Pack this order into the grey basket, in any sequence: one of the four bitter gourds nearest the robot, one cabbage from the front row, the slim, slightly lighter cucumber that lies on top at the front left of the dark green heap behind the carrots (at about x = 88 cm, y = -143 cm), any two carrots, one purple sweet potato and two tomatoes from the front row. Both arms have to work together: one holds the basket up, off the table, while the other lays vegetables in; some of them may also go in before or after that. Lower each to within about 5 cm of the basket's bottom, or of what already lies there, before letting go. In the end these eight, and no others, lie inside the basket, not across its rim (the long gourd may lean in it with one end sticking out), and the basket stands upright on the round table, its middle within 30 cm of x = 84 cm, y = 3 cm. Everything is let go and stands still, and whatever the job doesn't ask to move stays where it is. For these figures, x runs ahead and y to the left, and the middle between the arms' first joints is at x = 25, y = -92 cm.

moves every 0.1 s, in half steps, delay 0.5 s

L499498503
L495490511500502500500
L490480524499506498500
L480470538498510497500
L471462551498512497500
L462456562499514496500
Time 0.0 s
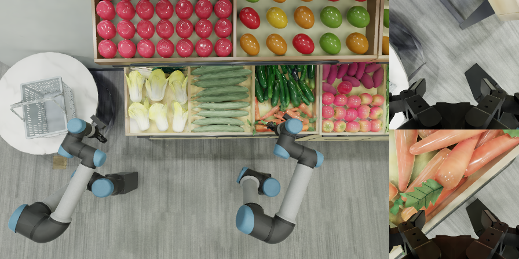C582 R619838293502600501575499434085 L357844292500600496573497432085

L453452573499516496500
L441450581498518494500
L427448588500520493500
L412452591499522491500
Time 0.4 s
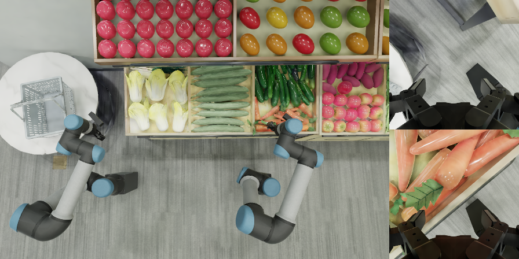C582 R619838293502600501575499434085 L354839298502600495570495429085

L396456592502524492500
L380462590502524492500
L367468585504524492500
L355476578503524491500
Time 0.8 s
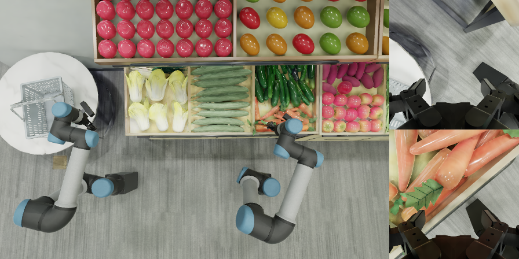C582 R619838293502600501575499434085 L344829313505600495561493421085

L345482568504524492500
L339490558504522492500
L336496543506522494500
L335502531507520493500
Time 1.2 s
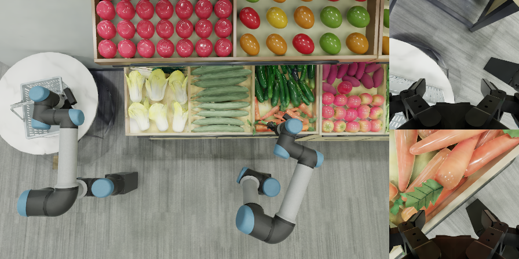C582 R619838293502600501575499434085 L323821329509600496548492413085

L342508519508520494500
L352512510507518496500
L367514500505516497500
L385514493505512497500
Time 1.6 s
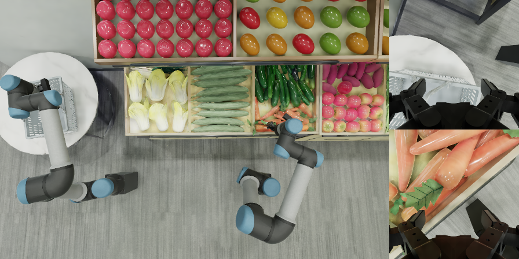C582 R619838293502600501575499434085 L294818341513599498535494406085

L404516490505510497500
L428514490503508498500
L457510493
L483508497
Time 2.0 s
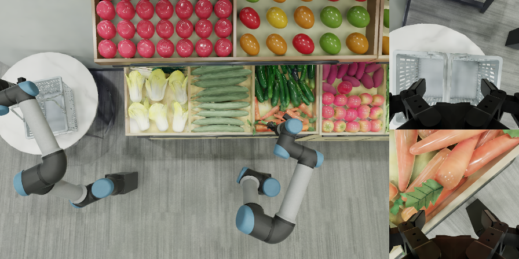C582 R619838293502600501575499434085 L267819343516599501523498403085

L497506499
L500506500
L500504500
L502504499
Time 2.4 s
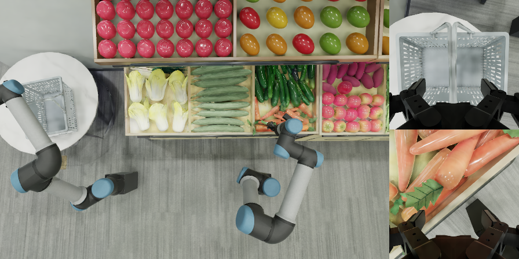C582 R619838293502600501575499434085 L252820342517599503518500402085

L502504499
L500504500
hold
hold
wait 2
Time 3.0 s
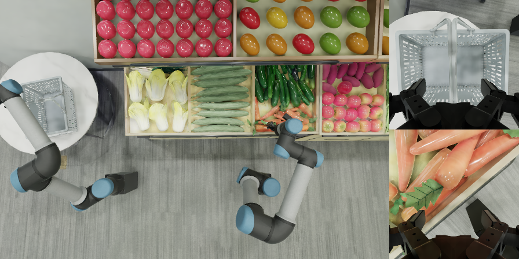C582 R619838293502600501575499434085 L252821342517598503518500402085

L500512500500500500486
L497524499500500500486
L497528499500498500488
L497526499500498500483
L498526501500498500483
L497530499500498500483
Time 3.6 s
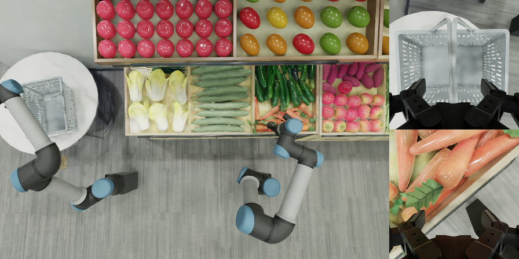C582 R619838293502600501575499434085 L252821342517598503518500402084

L497530499501498502494
L497520499
L499518498
L499522498
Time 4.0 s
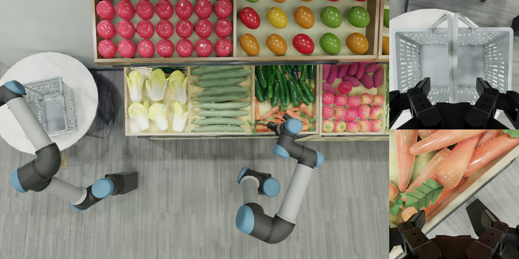C582 R619838293502600501575499434085 L251827342517598503519499402061

L499530498
L499524498
L501522497
L501524497
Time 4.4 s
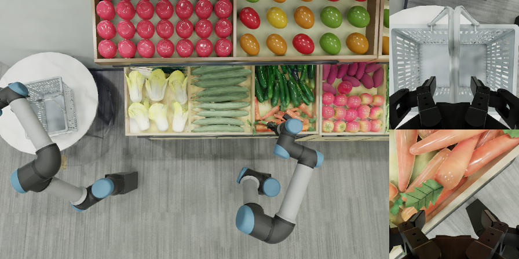C582 R619838293502600501575499434085 L251832342517599503520500402055

L499518498
L500506500
hold
L499498498500500500460
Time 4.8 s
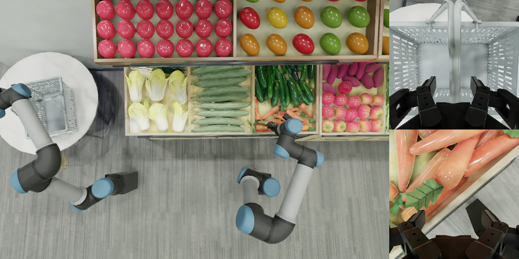C582 R619838293502600501575499434085 L251837342517599503520500402055

L499498498500500500460
L500498500500500500460
L500498500500500500462
L500498500500500500476
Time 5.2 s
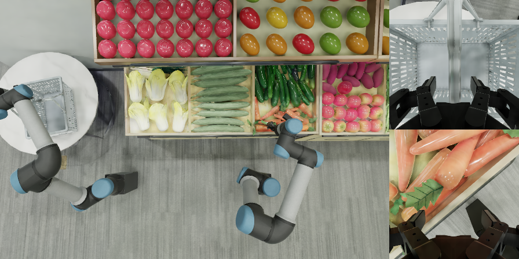C582 R619838293502600501575499434085 L251840342517599503520500402055

L500498500500500500483
L500498500500500500482
L500498500500500500482
hold
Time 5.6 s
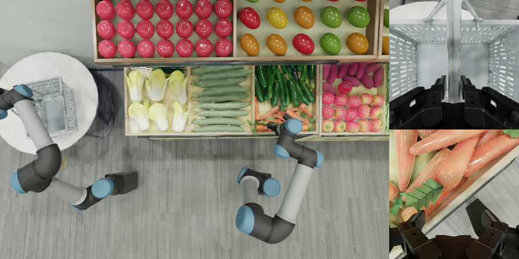C582 R619838293502600501575499434085 L251840342517598503520500402017

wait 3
L502478499
L502458499
L519424489500492500490
L537408483500484500490
L566402465499474498490
L580410458501468497490
L595418451501464497490
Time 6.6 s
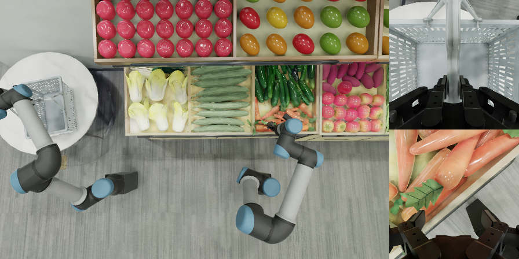C582 R619838293502600501575499434085 L251836342517598503520499402018

L595420451499462498490
L596422450499462498490
L595422448499462498490
L594422446499464498490
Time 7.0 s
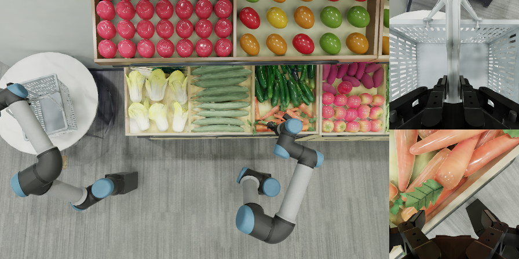C582 R619838293502600501575499434085 L260820337517598505533499406018

L595422444499464498490
L592424440499464498490
L590424440501464497490
L587424439499464496490
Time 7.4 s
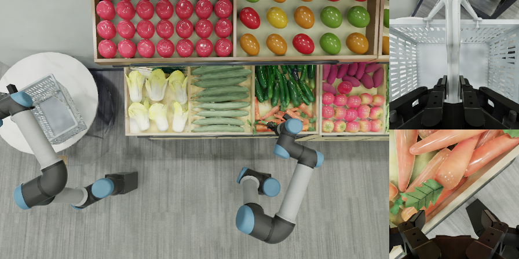C582 R619838293502600501575499434085 L277805328517598509555498416018

L587424436501466497490
L586424435499466498490
L584422431499466498490
L581422431501466497490
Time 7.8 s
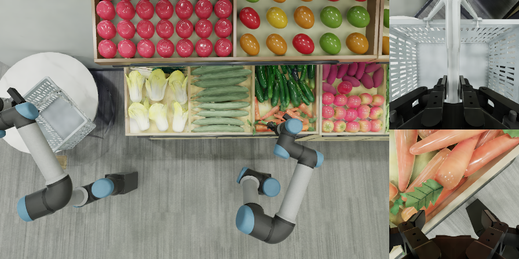C582 R619838293502600501575499434085 L294790318515598512573497431018

L580422429501466497490
L579422430502468499490
L579422430502466499490
L579422430502468499490
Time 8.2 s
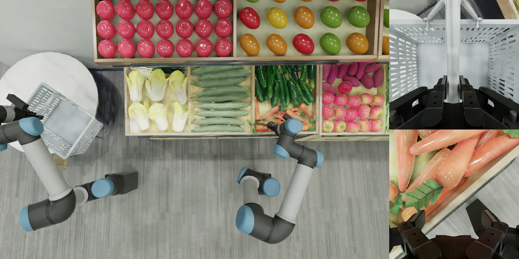C582 R619838293502600501575499434085 L310776306514598515586496449018

L580420429501466497490
L580420429501468497490
L577422429502466499490
L574426434502470499490
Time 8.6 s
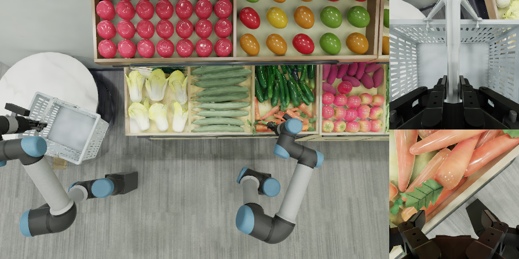C582 R619838293502600501575499434085 L324762293511598518595495468018

L570432439502470499490
L554448454502478499490
L538462467502484499490
L517482486500492500490
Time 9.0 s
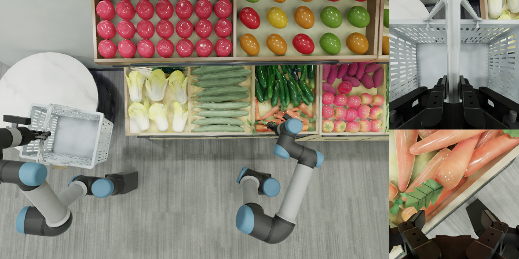C582 R619838293502600501575499434085 L339747280508597521599494489018

L508494494
hold
hold
hold
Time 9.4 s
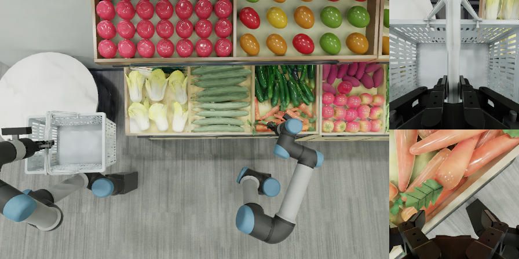C582 R619838293502600501575499434085 L349737271506597523600493504018

hold
L508504504
L528512510497502499490
L556526515496504498490
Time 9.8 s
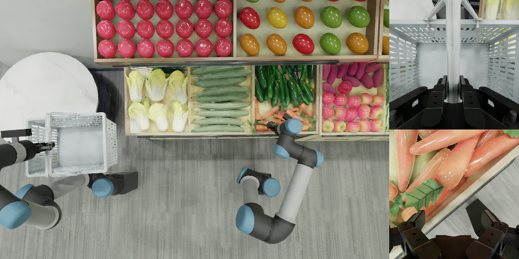C582 R619838293502600501575499434085 L350736270505597523600493506018

L588540516492504496490
L612554509492504496490
L634566499489506498490
L646578481490506499490
L654586464488506501490
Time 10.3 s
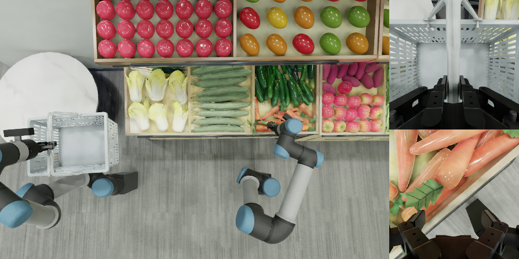C582 R619838293502600501575499434085 L354738271506597522600493505018

L651594442491506501490
L642598424489506502490
L626600411492506503490
L607596404493504504490
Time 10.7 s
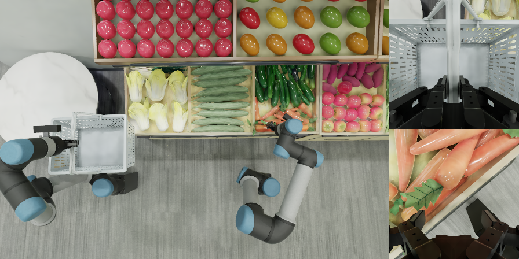C582 R619838293502600501575499434085 L377749272508599515600492502018

L585588407496504505490
L562576417498504504490
L543558435
L524536457
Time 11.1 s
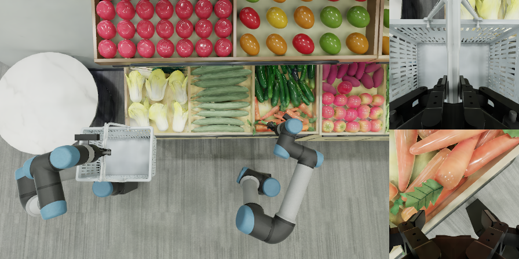C582 R619838293502600501575499434085 L403767259507599509600493499018

L511516481
L501506494
hold
hold
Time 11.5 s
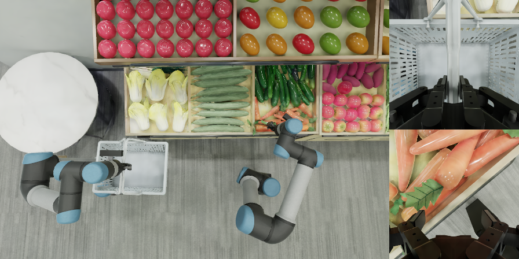C582 R619838293502600501575499434085 L417782244504600507600496496018

hold
hold
L514500500
L555502499501500502490
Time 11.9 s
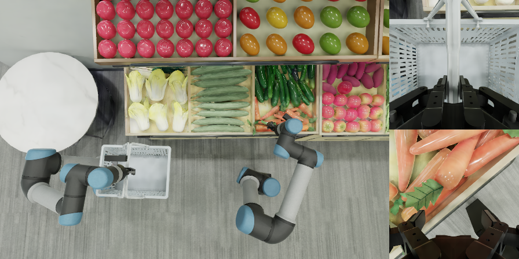C582 R619838293502600501575499434085 L418784242504600507600496496018

L614510501504498502490
L668522503505498504490
L709538506507498503490
L733560510507498503490
L744584515508496502490
L736602517508496502490
L716612521508498502490
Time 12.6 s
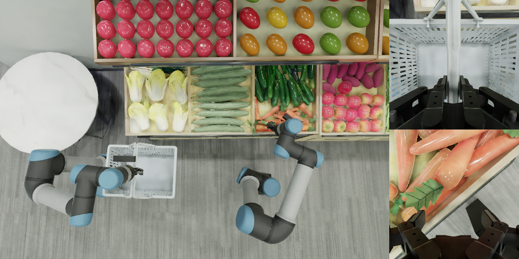C582 R619838293502600501575499434085 L435785242503600509600497497018

L683612522506498501490
L639596520506498501490
L585564515
L537528509
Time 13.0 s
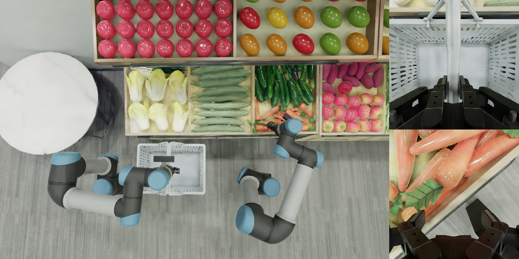C582 R619838293502600501575499434085 L478799244501599514600499499018

L511504505
L504496502
L502498503
L501498502
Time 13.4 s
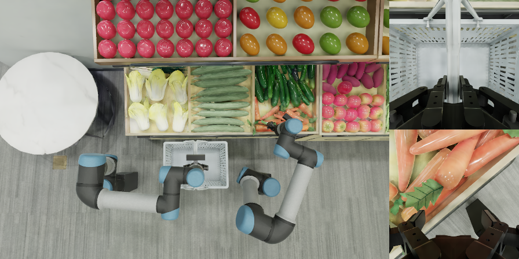C582 R619838293502600501575499434085 L505818247500598518600500500018

hold
hold
hold
hold
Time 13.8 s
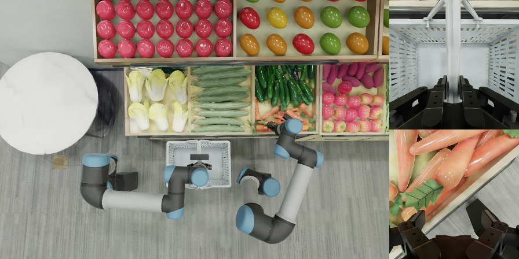C582 R619838293502600501575499434085 L506818247500598518600500500018

R497496502502492499500
R493490504503484498500
R488482511506470498489
R486476514508462497489
R484474516509456496483
R483474514509456496493
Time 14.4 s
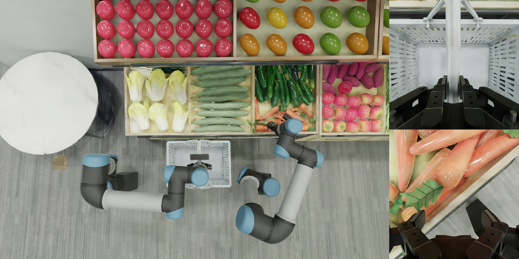C582 R619838293502600501576499435085 L506818247500598518600500500018

R483474514511456498486
R482472517511458498492
R484474516509458496486
R483474514509456496493
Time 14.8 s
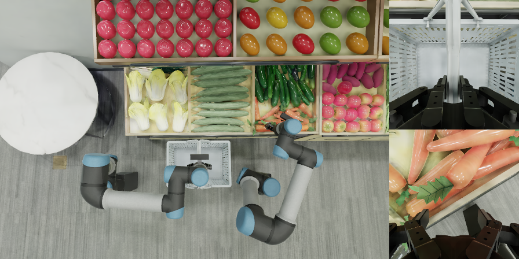C582 R617835295503600505588499452074 L506818247500598518600500500018

R485476513509456496486
R485476513511456498492
R486478512511456498489
R488478511511456498500
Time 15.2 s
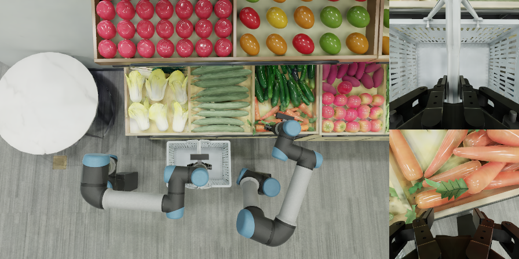C582 R614831297503599511597500477059 L506818247500598518600500500018

R491480511511456495500
R491482511511458495500
R492484510509458496500
R493486507511458498500
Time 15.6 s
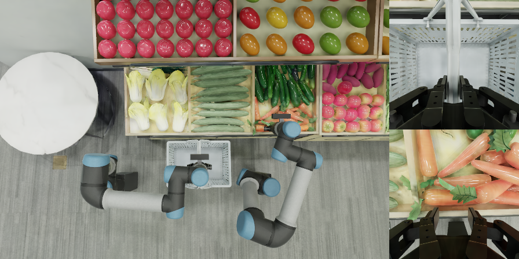C582 R612828299500599516600499505045 L506818247500598518600500500018

R496490505508464497500
R498492504506472498500
R499496503503486498500
R501496502
